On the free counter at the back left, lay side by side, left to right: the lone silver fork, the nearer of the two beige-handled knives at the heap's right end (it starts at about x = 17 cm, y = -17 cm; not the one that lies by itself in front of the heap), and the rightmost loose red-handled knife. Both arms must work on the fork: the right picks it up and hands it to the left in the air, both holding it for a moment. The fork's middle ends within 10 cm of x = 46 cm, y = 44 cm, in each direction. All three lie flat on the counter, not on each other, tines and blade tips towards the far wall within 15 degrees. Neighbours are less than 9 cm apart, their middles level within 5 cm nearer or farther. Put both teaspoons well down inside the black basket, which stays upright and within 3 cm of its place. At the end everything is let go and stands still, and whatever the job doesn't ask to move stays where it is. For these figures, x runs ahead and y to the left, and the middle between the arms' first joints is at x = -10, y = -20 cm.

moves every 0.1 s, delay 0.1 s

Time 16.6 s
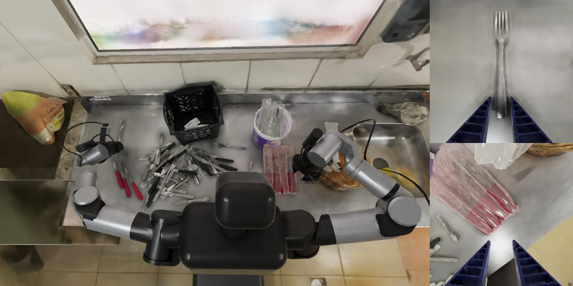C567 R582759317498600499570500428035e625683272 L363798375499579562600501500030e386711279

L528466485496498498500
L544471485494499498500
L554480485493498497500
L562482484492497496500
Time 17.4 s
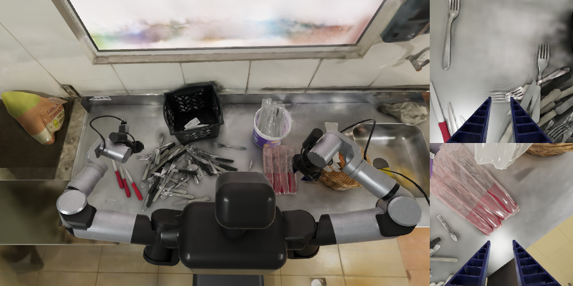C567 R582759317498600499570500428035e625683272 L399779360499590543599494514030e386690273

L564477484492497496500
L565479484493497496500
L565481484494496496500e503526527
L565486482495496498500e507533534
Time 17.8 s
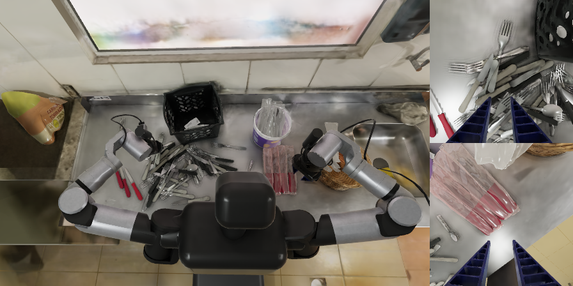C567 R582759317498600499570500428035e625683272 L425771352502595531597491523030e387694280

L564490480495495498500
L565495479497496499500
L564500478498496500500
L562507475498496502500
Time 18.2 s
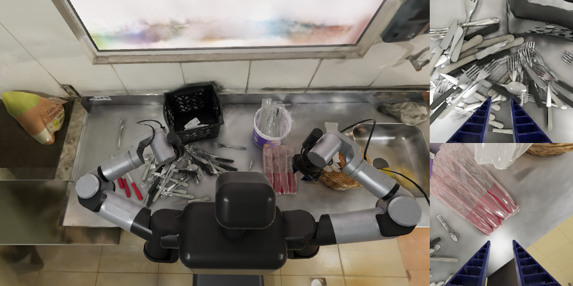C567 R582759317498600499570500428035e625683272 L451768342501597524594491534030e395706296

L561510475499495503500
L560515474501495504500
L558517474502495504500e564507543
L557519473501495505500e570502536
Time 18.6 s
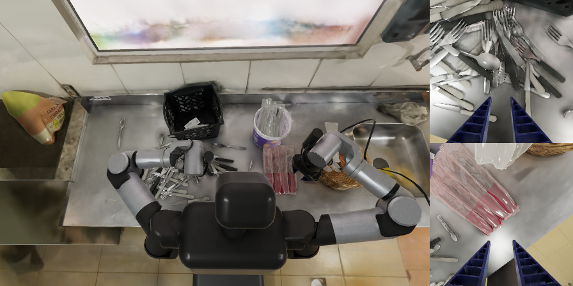C567 R582759317498600499570500428035e625683272 L476774331494597523590495544030e416715316

L556519475501495505500
L548525480501496505500
L539530485501496504500
L520528494501497502500e529499503
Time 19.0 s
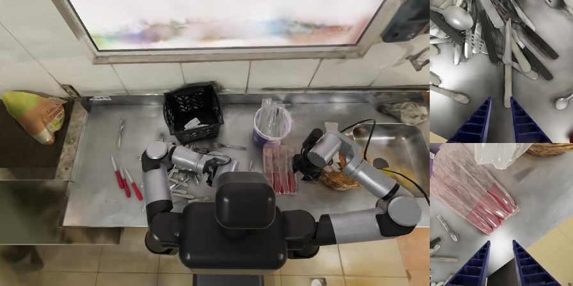C567 R582759317498600499570500428035e625683272 L498784321487596523586500551030e443718326

L504524502e507491502
L497512506
L499504502
L501500502
